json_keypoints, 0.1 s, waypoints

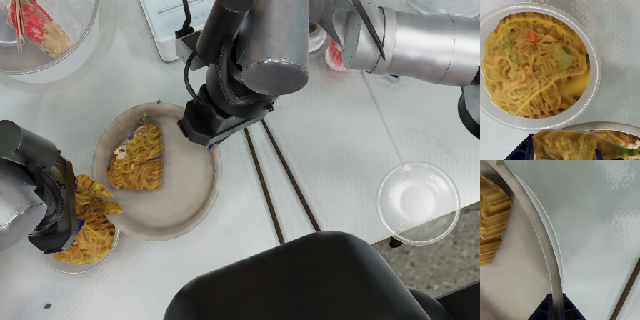R 333 -41 128, -5 36 -93, 16 -92 -36, 7. L 318 158 125, 1 -7 -100, 97 -24 3, 42. Camera 137 -8 1063, 17 -6 -98, -36 -93 0
{"right": {"points": [338.8, -84.8, 240.0, 331.1, -29.1, 133.1, 335.4, -53.9, 123.3]}, "left": {"points": [316.6, 166.3, 244.5, 347.8, 150.8, 125.6, 288.0, 165.5, 123.9]}}

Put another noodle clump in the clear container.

{"right": {"points": [338.3, -84.2, 240.2, 331.7, -32.2, 131.8, 335.0, -50.6, 124.6]}, "left": {"points": [310.7, 177.0, 241.6, 340.3, 164.2, 122.3, 283.4, 178.4, 121.1]}}
